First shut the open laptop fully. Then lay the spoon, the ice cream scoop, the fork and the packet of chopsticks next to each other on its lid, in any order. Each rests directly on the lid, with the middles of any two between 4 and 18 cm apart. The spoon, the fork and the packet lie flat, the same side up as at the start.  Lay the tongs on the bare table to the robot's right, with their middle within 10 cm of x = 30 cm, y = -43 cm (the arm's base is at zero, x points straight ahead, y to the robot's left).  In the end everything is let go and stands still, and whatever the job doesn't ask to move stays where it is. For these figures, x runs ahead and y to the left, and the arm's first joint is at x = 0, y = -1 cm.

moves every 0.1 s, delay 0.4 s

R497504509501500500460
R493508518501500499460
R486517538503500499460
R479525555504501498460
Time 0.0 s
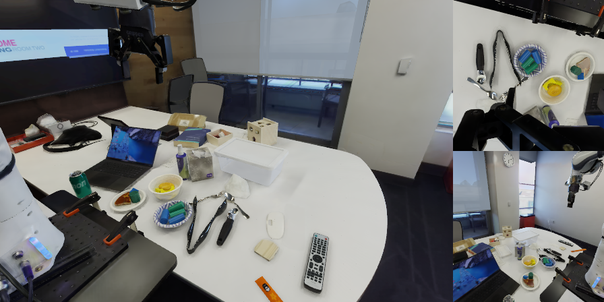C527 R450518386486599503405486527088e367449307

R472533570505502498460
R469538578505502498460
R468540582506502498460
R468540583506503498462
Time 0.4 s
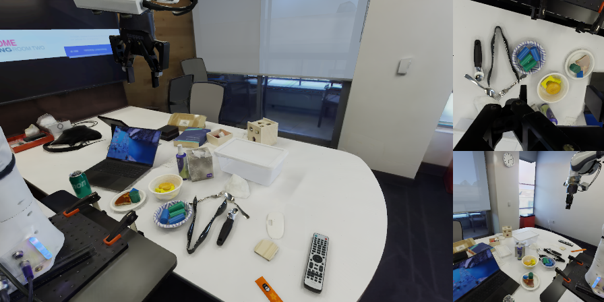C527 R447521394487599505404486526057e369448308

R469540583506503498472
R469540582506503498481
R469540583506503498490
R470541583506503498500
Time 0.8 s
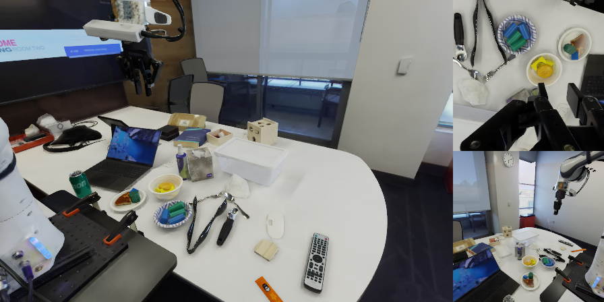C527 R437532417490599511404487526019e373446315

R470541584505503498500
R471540585505502498500
R472539587505502498500
R473539590506502498500
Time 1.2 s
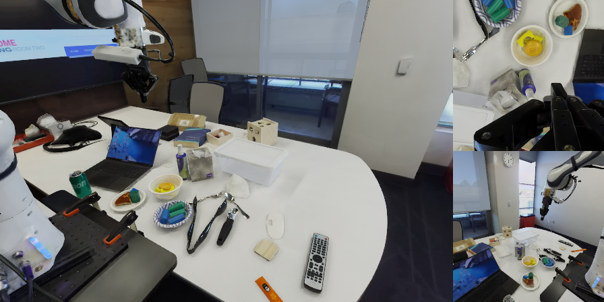C527 R426544441493598518404488526000e378443328

R473539591506503499500
R472540592505503499500
R472541593505503499500
R472541594506502499500
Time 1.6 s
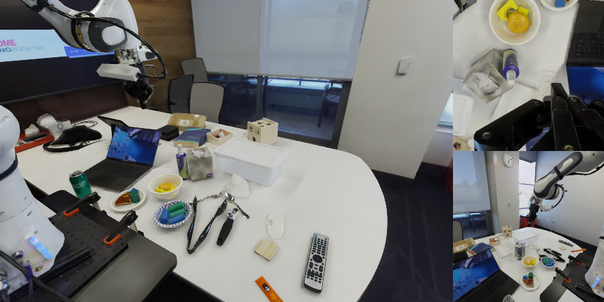C527 R415555463496597524404490526000e381443347

R473542595506502498500
R474542595506502497500
R474542595506502497500
R473543595506502497500
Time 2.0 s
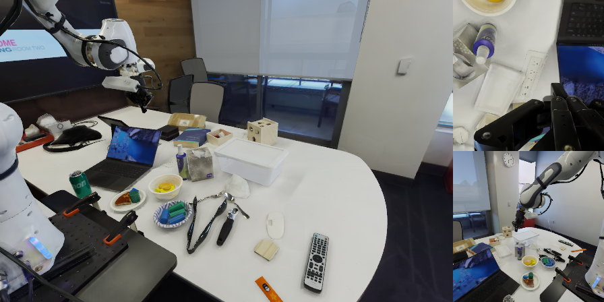C527 R404566487498596529404489527000e383448368

R475543596506502496500
R477544597506502496500
R485544596506502496500
R492545594506502496500
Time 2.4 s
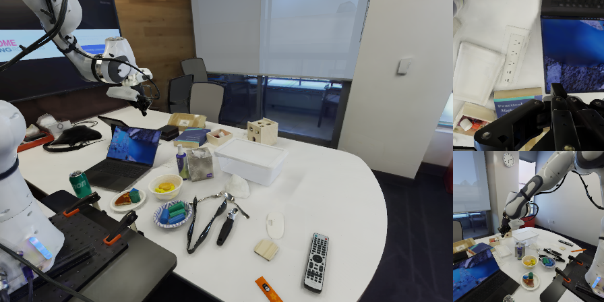C527 R393578511499594535404489527000e382460389

R504545589506501495500
R513545585505501495500
R517547572504501496500
R518548561503501496500
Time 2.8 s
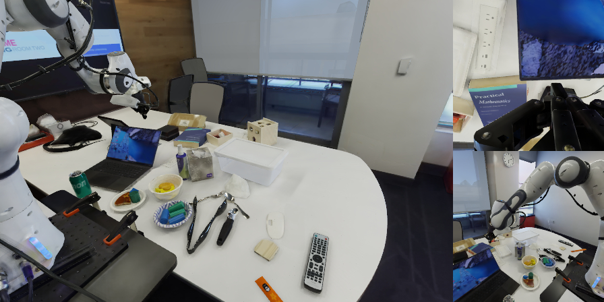C527 R385588532501592539405489528000e378475404

R514552545502501497500
R511554532
R506549517
R502542506500501499500
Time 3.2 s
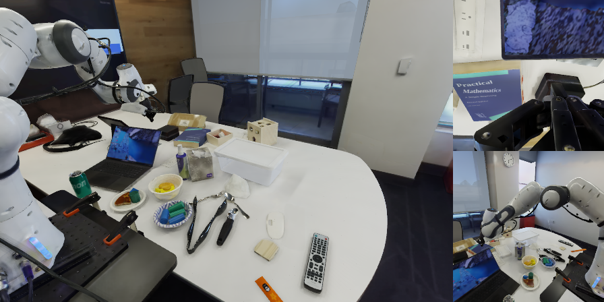C527 R387602554504590544404490528000e378500417

R498526494498501499500
R495511486497501499500
R493498479494501500500
R491492471491501500500
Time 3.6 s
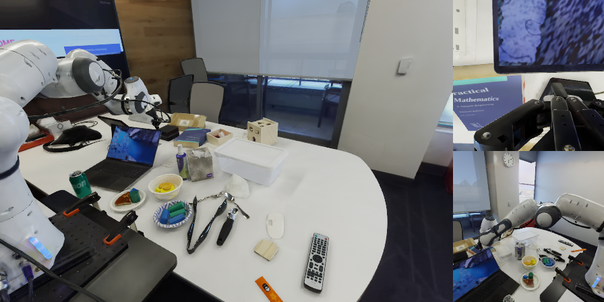C527 R388617559505589545404491528000e379518420

R489488462486502501500
R488485454482502502500
R486484447478502503500
R485484442476502503500
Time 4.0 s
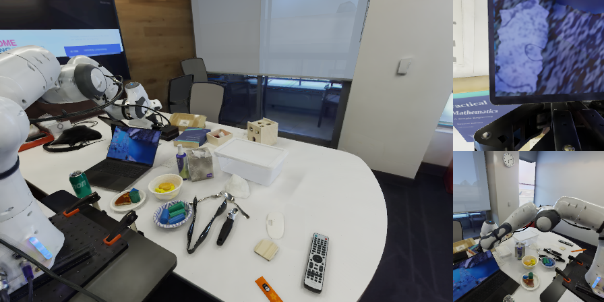C527 R387619557504590543405491528000e378519420

R483485436474502503500
R481485433474502504500
R480485430474501504500
R479484428475501504500
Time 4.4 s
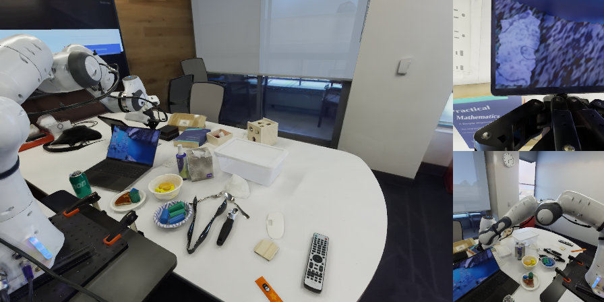C527 R384613551503595532405493530000e377510420

R477485426480501503500
R475485424486501502500
R472492419490501501500
R469498413493501501500
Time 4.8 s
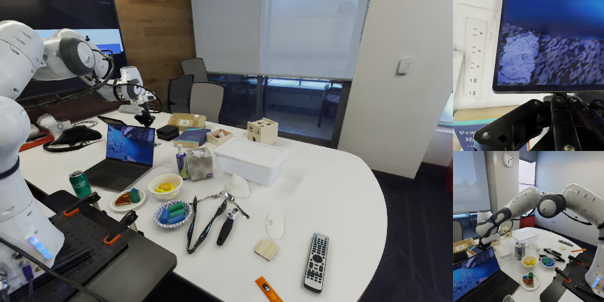C527 R380608538501599512405497532000e376501417

R468511412495501501500
R468522411496501500500
R470533415496501500500
R472540419497501500500
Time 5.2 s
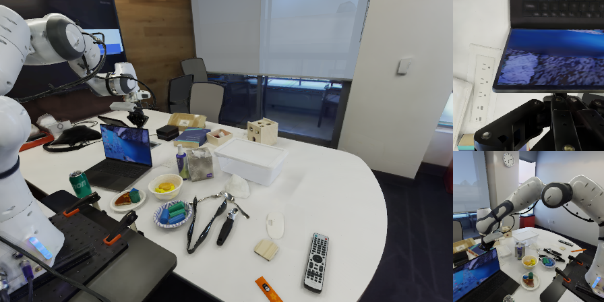C527 R375605523500600503405499532000e373489413

R475544426
R478546432
R481546441
R484545450
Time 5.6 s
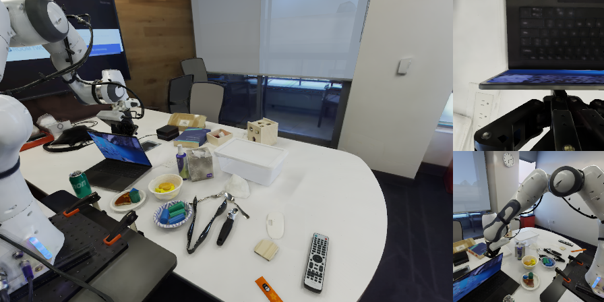C527 R367614504500600502405500532000e370480408

R488546462
R491547470
R493546479
R495544485
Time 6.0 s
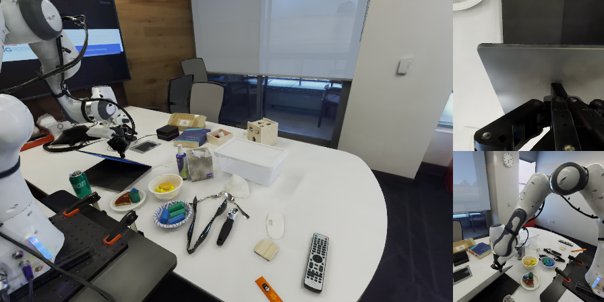C527 R361628488501600500405500532000e367480407

R496537490
R496531495
R496523500
R496518503
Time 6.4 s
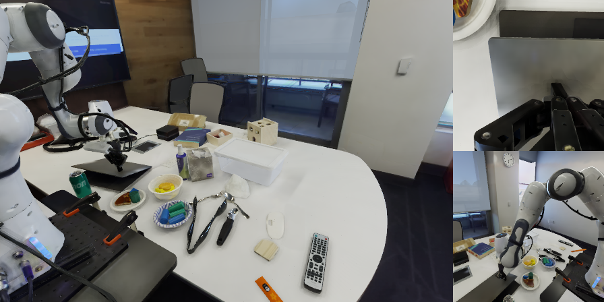C527 R360641480501600500405501532000e365485410

R496515504
R496514504
R497510504
R500500500500500500500
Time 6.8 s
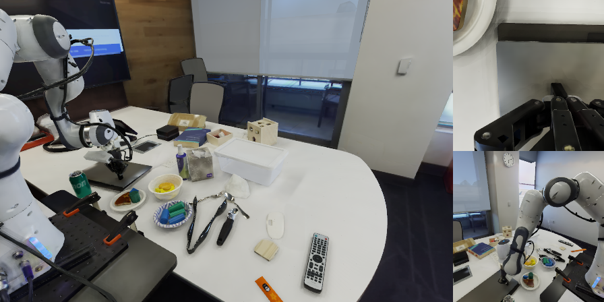C527 R360649478501600499405501531000e365490413

hold
hold
hold
R500490499
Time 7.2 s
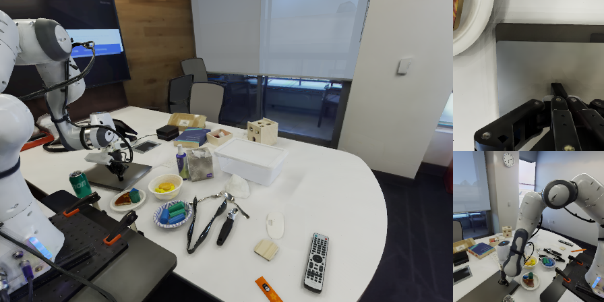C527 R360650478501600500405501532000e365491413

R501479499
R509461491500498500540
R518444481500496500540
R536436461499493500540
R551433445498490500532
R564442431497489500523
R569452424498488500514
R570466420499487500506
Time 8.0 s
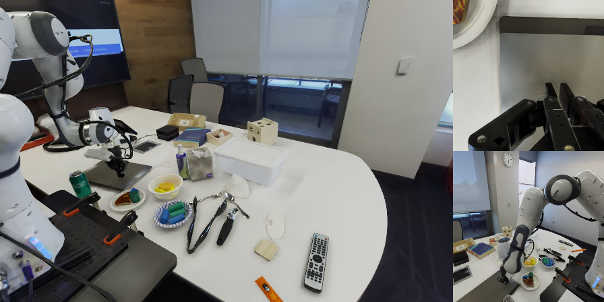C527 R362641478501600502404500530021e367484409

R567476420500487500500
R565483422500487501500
R563487425501487501500
R563488428501487501500
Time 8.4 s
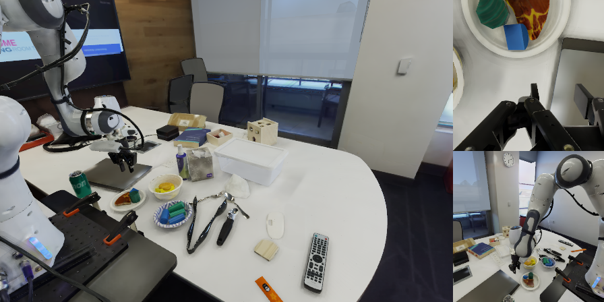C527 R384629462501600499402502520044e378470400

R563489429501487501500
R562489431501487501500
R562489433502487501500
R562489434502487501500
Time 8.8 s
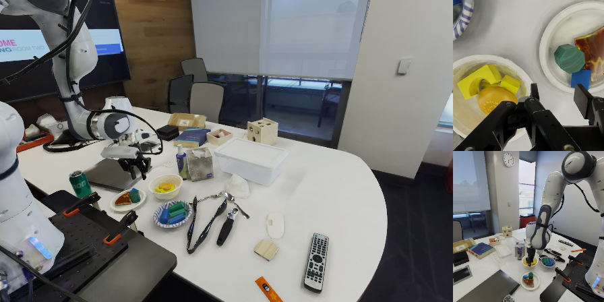C527 R406627441501600499400502509044e391464392

R563489435502487501500
R563490436502487500500
R563490437502487500500
R563491438502487500500
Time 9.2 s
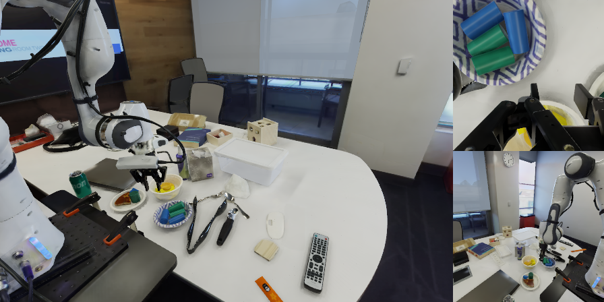C527 R425627424501600498400501499044e404461385

R564491439502487500500
R567492439501487500500
R569493439500487500500
R570495439499487500500
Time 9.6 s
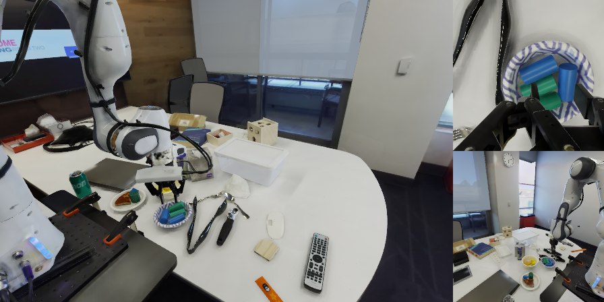C527 R448626401500600499401500487044e418461371

R570497440499487501500
R570500441500487501500
R570502441500487501500
R571503441500487501500
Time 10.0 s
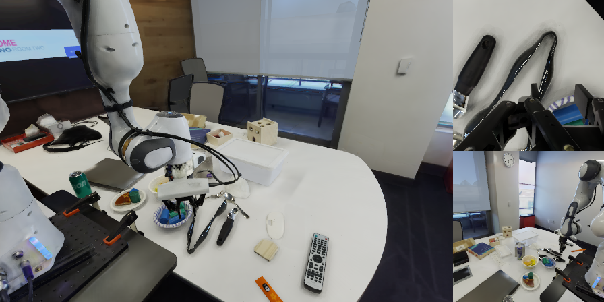C527 R469625382501600500403501477044e427461355

R572504441500487502500
R573505442500487502500
R574505442500487502500
R574506442501487502500
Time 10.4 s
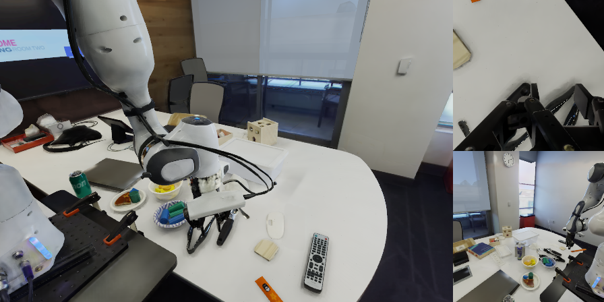C527 R490623364502600500406501466044e433464341

R575507442501487502500
R572518445502488502500
R570528448502489502500
R555542463502493502500
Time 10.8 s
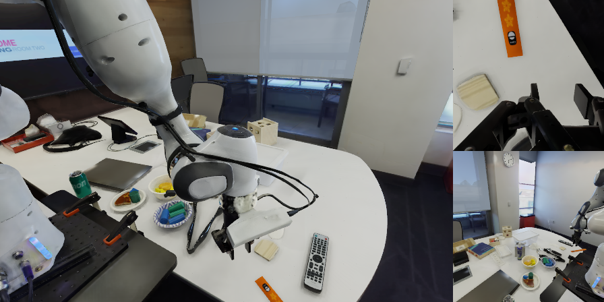C527 R511623345501600499411501455044e439470330

R542552476503496502500
R527549490502498502500
R517542496
R511529497
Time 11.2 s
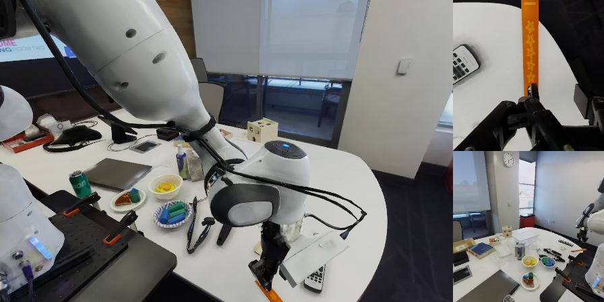C527 R531627328501600498416500446044e445481322

R509519497
R507509497
R506504497
R504502497
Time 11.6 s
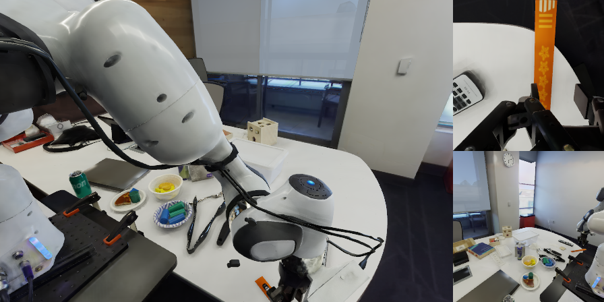C527 R536640326500600500416500445044e451493319

R503501497
R502501497
R502502497
R501502498
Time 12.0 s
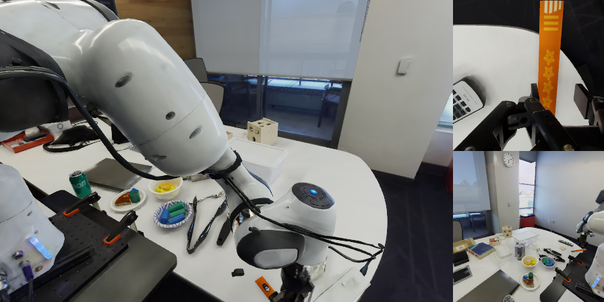C527 R537642326500600500416501445044e452497319

R501501499
hold
hold
hold
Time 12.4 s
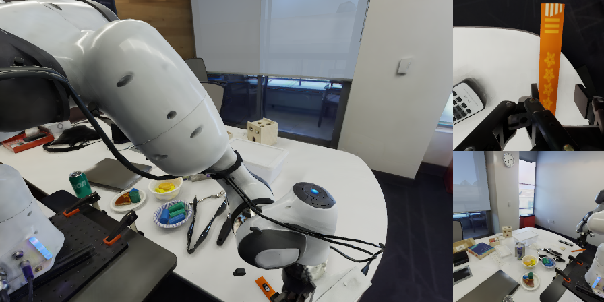C527 R537642325500600499417500444044e452497319

hold
hold
hold
R497507504
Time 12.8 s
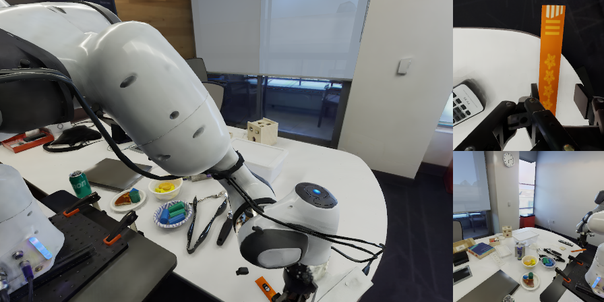C527 R538642325500600499417499444044e453497320

R495515508
R495523508
R498528507
R502526504
R505522501501501497500
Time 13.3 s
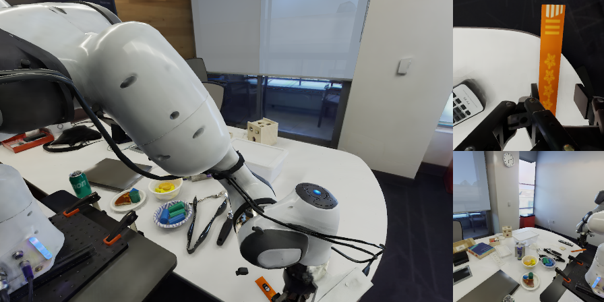C527 R537643326499600499417499444044e453498320

R507517500501501497500
R507512500500501496500
R507509500500501496500
R506507500500500497500
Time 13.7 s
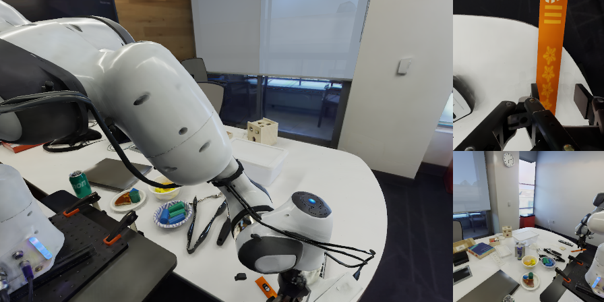C527 R534650327497600499418497443044e454502321

R506505501500500497500
R506504501500500497500
R505503501
R505503500
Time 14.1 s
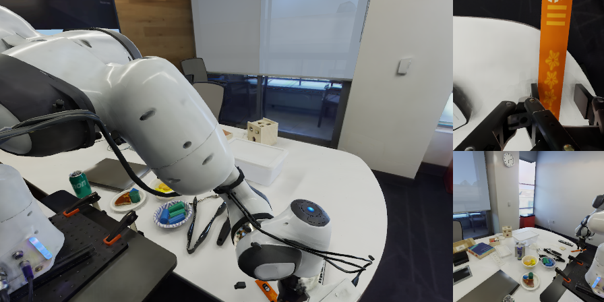C527 R535654327497600500417497444044e455505321

R505503500
R505503500
R504502500
R504502501
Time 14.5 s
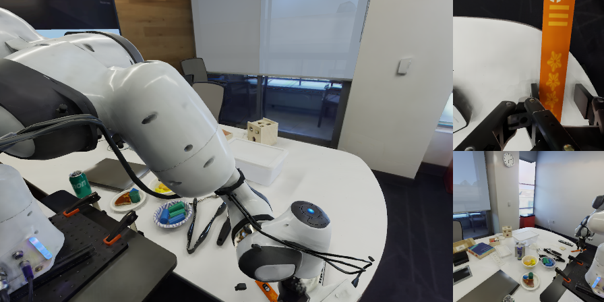C527 R535654327497600500417498444044e455506321

R503502501
R502502500
R500502500
hold
R499502500500500500460
R498501500500500500460
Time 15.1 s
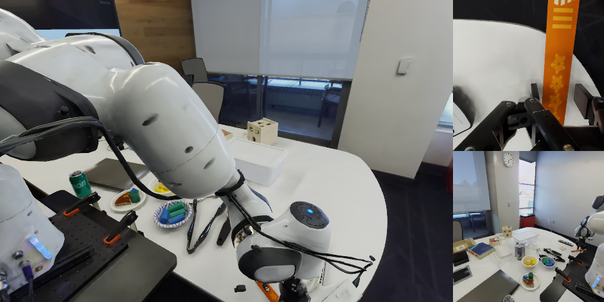C527 R536654327499600500417499444044e455506321

R497502500500500500460
R495500500500500500469
R494497500500500501473
R494497500500500501473
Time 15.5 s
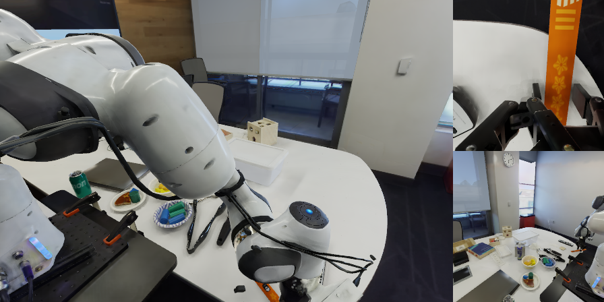C527 R537654327500600500417500444031e455506321

R494497500500500501473
R494497500
R494497500
R494497500
R494497500
R494497500
R495497500
R496497500
R498497499
R500497499
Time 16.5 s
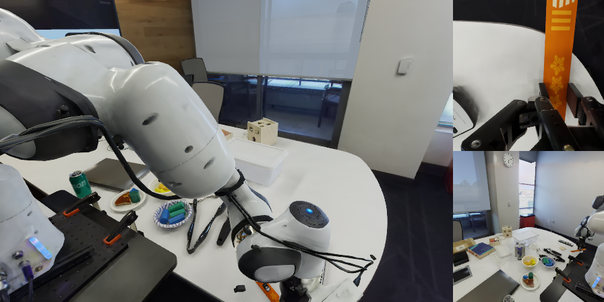C527 R537654327500600500417500444027e455506321

R502497499
R503497500
R503498500
R503498500
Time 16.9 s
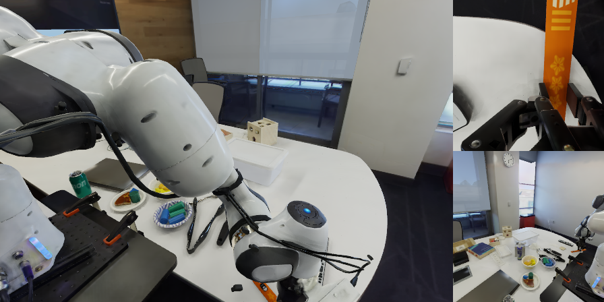C527 R535654327499600500417499444027e455505321

hold
hold
hold
hold
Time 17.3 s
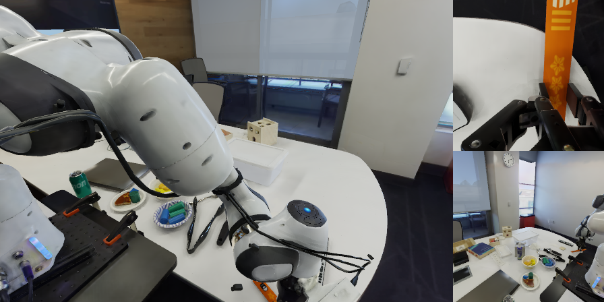C527 R535653327499600500417499444027e455505321

hold
R500491501
R500480502
R491462510500499500490
R481446519500498500490
R463436533500496501490
R449431544500495502490
R436438554500494502490
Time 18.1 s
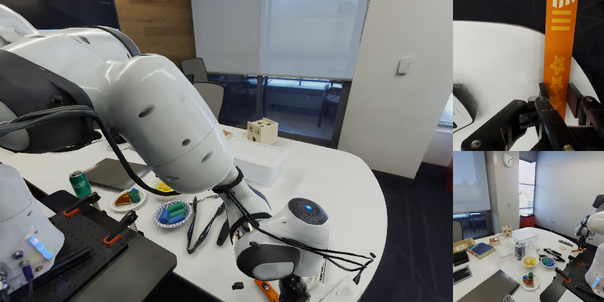C527 R537650327501600500418500443027e454501321

R428446559499494501490
R424460562499493500490
R424471564499493499490
R425481564499493498490
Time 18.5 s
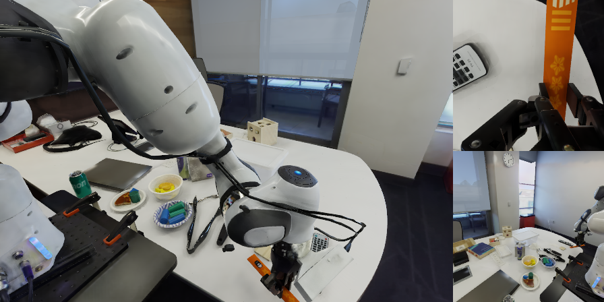C527 R528633338500600501420500439027e448486325

R427487564499494498490
R429491564499494498490
R431492563499494497490
R433492561499493497490
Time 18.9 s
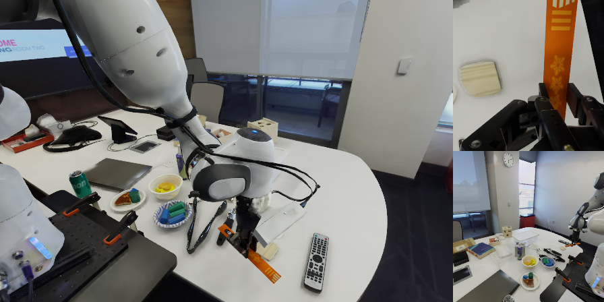C527 R507624357498600501425499434027e440471333

R434492560499493497490
R435492559500493497490
R436492559500493496490
R436492558500494496490
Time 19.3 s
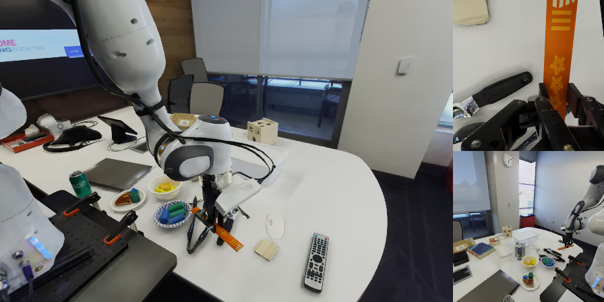C527 R484624377497600500430498429027e433464344

R436492558500494496490
R435492559501494496490
R436492559501493497490
R435493559501493497490
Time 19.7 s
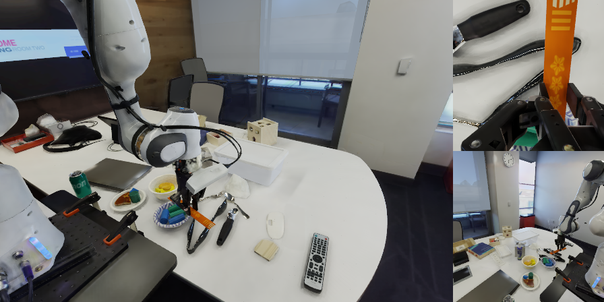C527 R461624395497600499435497424027e427461356

R436494559502493497490
R435494559502493497490
R434495559502493497490
R434495560502494497490
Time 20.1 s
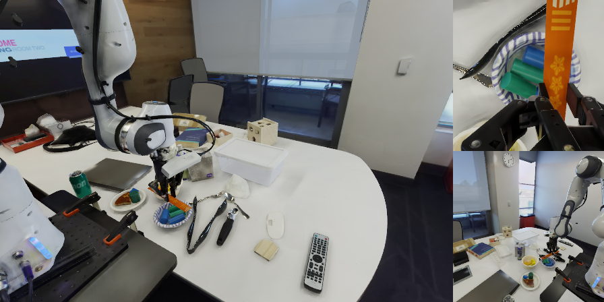C527 R438623412497600498441497419027e418459368

R434495562502494497490
R434496564502494498490
R433498564501494498490
R431501563500494499490
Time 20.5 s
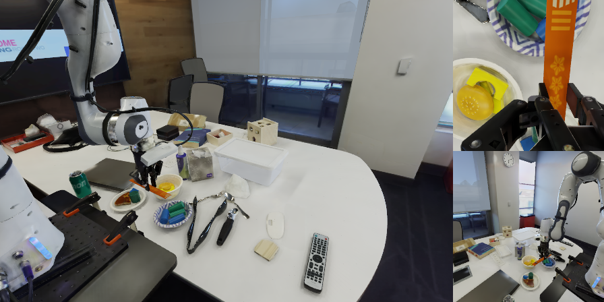C527 R415623427498600498447497415027e408459378

R428504563500494500490
R426506564499494500490
R425508564499494500490
R424513565499495500490
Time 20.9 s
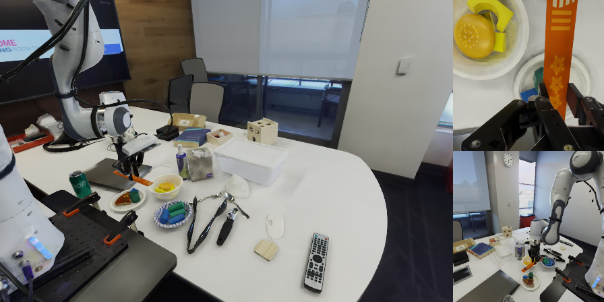C527 R393621443500600500454500411027e397460386

R423517565499495500490
R428532561499495500490
R433544558499495501490
R451558545499496501490
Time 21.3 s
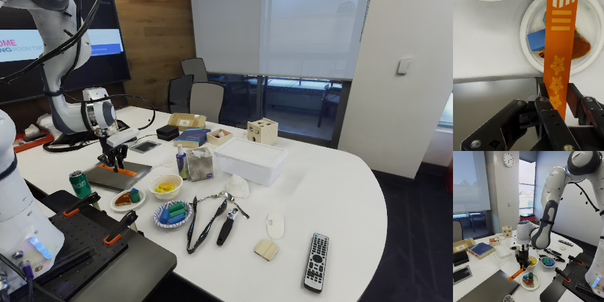C527 R370620457500600500461500408027e389464393

R468568535
R487565525
R496557520
R500544518
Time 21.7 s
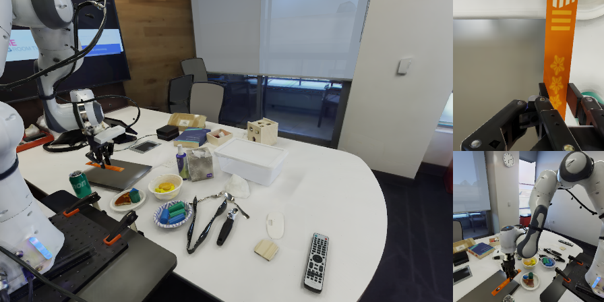C527 R348627470499600500467500406027e381473403

R500533517503500499490
R499524515503500499490
R498519514503500499490
R497515513503499499490
